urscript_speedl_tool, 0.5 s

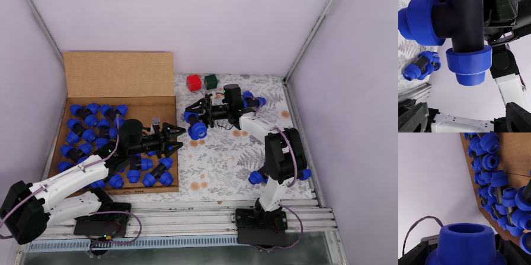R 21 786 526, -97 25 0, 24 94 -22, 56. L -11 736 398, 90 24 36, 13 -94 31, 63. Camera 989, 6 87 50, 100 -7 0

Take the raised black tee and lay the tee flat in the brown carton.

speedl(in_tool([0.002, 0.002, 0.000, 0.00, 0.00, 0.01]), a=5) # right
rq_move(146) # right
speedl(in_tool([0.000, -0.001, 0.000, 0.01, 0.00, 0.00]), a=5) # left
rq_move(84) # left
